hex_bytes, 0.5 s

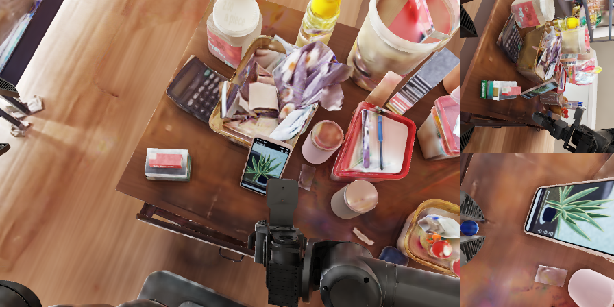R 84 797 73, 1 94 34, 100 0 -3, 19. L -372 646 247, 94 34 -2, -2 0 -100, 94. Camera 851, 0 96 28, 100 0 0

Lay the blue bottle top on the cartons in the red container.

A97A785FA93F7F74A0DF6800800800800800800000
